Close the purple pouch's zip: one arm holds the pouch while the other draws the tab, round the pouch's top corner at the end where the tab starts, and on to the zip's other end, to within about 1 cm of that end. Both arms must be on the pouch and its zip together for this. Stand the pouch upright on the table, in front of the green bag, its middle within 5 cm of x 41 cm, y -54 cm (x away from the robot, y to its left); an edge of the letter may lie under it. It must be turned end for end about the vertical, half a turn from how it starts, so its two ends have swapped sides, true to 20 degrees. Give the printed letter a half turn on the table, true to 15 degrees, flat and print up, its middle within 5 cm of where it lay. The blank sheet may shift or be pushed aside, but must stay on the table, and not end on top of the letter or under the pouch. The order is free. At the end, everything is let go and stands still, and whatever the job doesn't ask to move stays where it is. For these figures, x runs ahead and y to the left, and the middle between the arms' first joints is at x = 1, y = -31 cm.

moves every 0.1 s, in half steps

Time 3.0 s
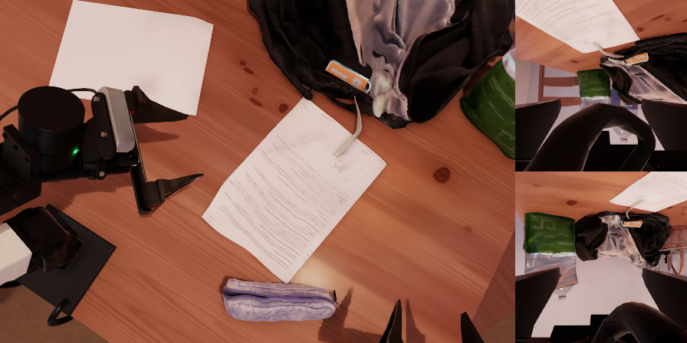C577 R557642232515541590402496519088 L477637288584551517478503598088

R486504499491488494500 L512514500491488505500
R472510501484476486500 L525526499483476510500
R461512501480466482500 L532536502478468514500
R458512500478464483500 L529536506476464515500
R458512500478464483500 L529534506477462512500
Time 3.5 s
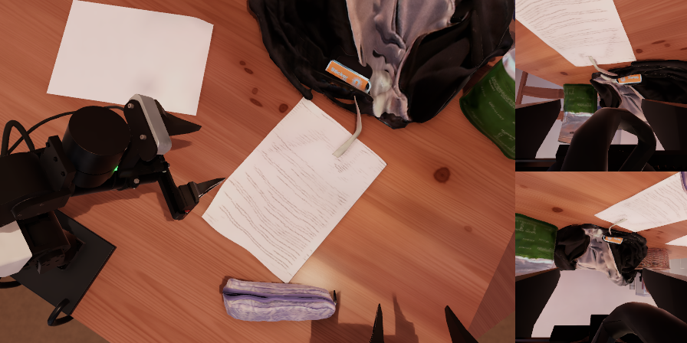C577 R550644232503552586400507499088 L483644287575562523461513591088

R458514500478464483500 L531534505477462512500
R458514500479464480500 L533534503475462513495
R458512500480464482500 L533534503476462515495
R462512500479466480500 L530538503476462515500
R464512499479466480500 L527540502476462515500
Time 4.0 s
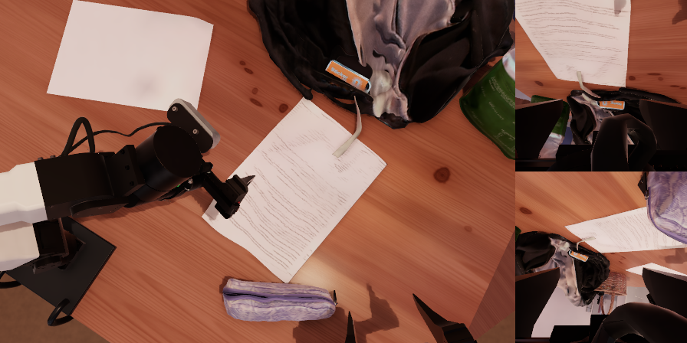C577 R541647232489566574406518470088 L491653287560575529437523574084

R463512497479466480500 L526540500476462515500
R461514498478466483500 L526538500477464516500
R461514498478466483500 L525540499477464516500
R463514497477466481500 L525540499477464516500
R463512497479466480500 L525542499475464517500
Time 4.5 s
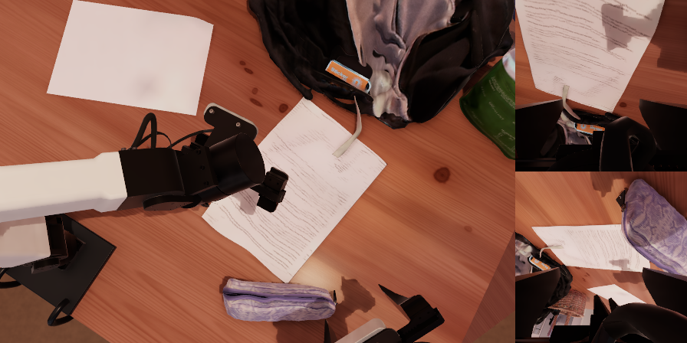C577 R532650232482580557421523443088 L498661286544586527418526550084

R463512497480466482500 L523542500476464519500
R463512497480466482500 L521542496476464519495
R465514496477466481500 L522542494475464517495
R465514496477466481500 L522542494475464517500
R465514496477466481500 L521544492476466519500
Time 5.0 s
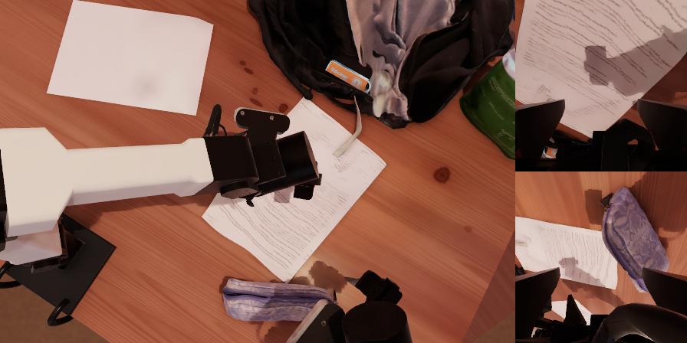C577 R524652232482591538443521421088 L506670285526595519405522522079

R464512494478466483500 L520542495476466519500
R464514494478466483500 L519542493475464520500
R465514493477464481500 L517542494475464520500
R468514494477466481500 L515542493478466521500
R480508494484478489500 L502530496484478517500
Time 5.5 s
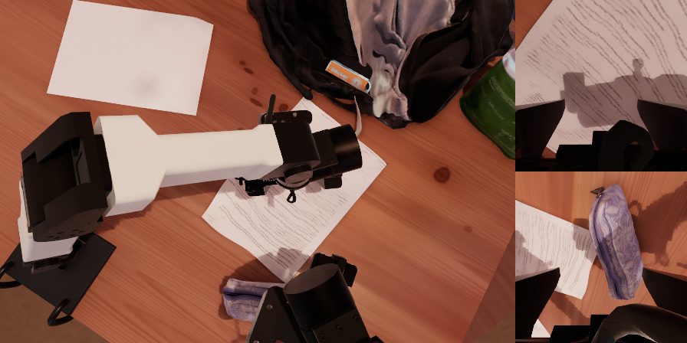C577 R516655233487597519467514407088 L514678283513599507401513495079

R481508493487480489500 L500526496486480516495
R481508493487480489500 L503524498487480513495
R480508494485480491500 L502528496488480515500
R486506492488486491500 L496522498489486513500
R486506492489486493500 L490516499495492510500
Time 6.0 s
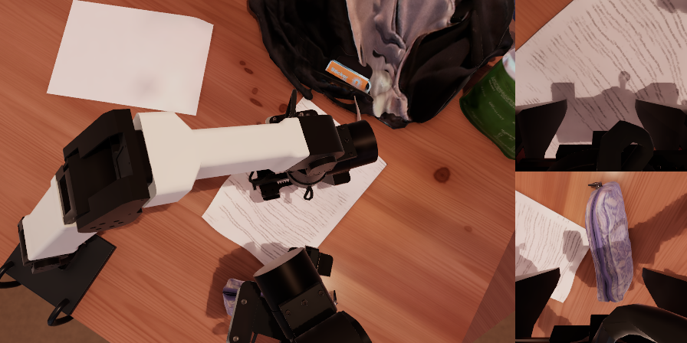C577 R512656233492599509480507402088 L517682282507600499402507482075

R487506494489486493500 L487510501496496509500
R487506494488484491500 L488508500498498508500
R486506492488484491500 L487510501500498507500
R488506491489486493500 L487510501500498507500
R493504493492492495500 L488508500499498505500
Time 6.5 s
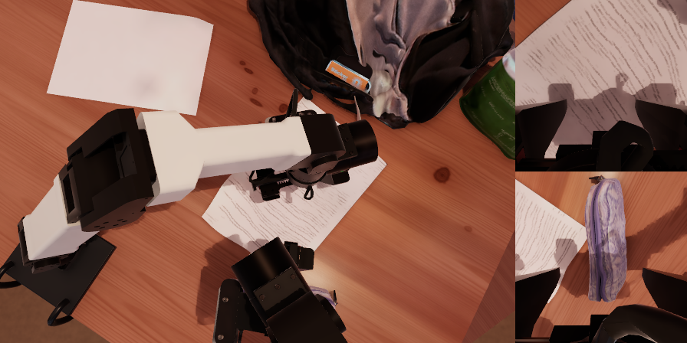C577 R509657233497600502490502401088 L516682282506600498402505481075

R498502492493496497500 L491506501
R499502494 L494504501
R499502494 L496504500
R499502494
R499502494
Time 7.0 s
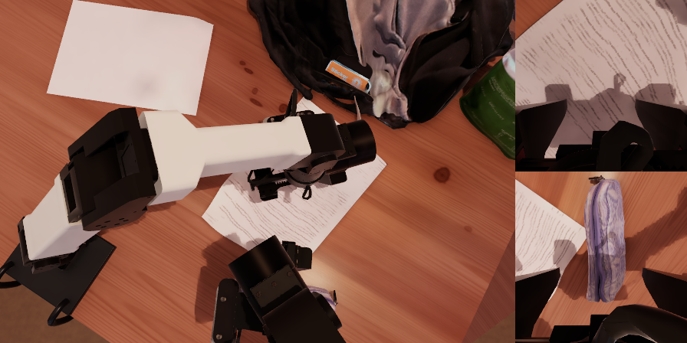C577 R509657233498600501491501400088 L515683282504600498402503480075

R499502494
R498502497
hold
hold
hold
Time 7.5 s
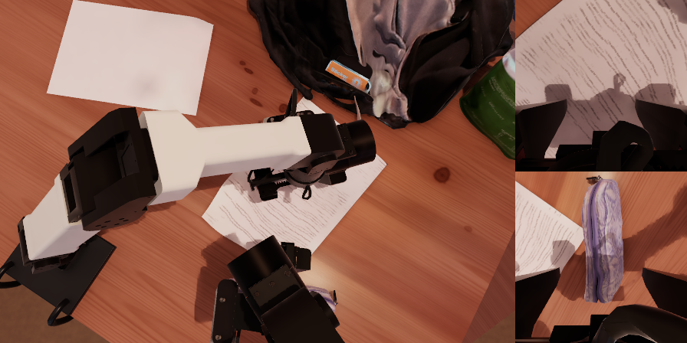C577 R509658232498600500491500400088 L515683282504600498402503480075

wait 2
R500518500 L501512502
R500538500 L501526502
R500554500 L500528500
R498560504 L500524500
R497562507 L503518501
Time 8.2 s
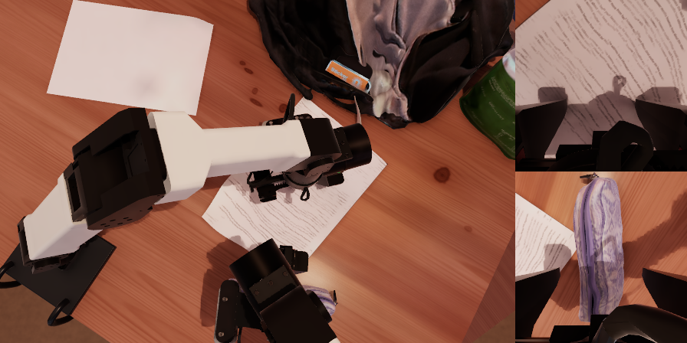C577 R509668231499600499492499400088 L515687282504600498402503480075

R497562507 L503520501
R497556507 L502518499
R497552507 L503516501
R497530507504500502460 L503516501
R499512505503500501460 L503516501
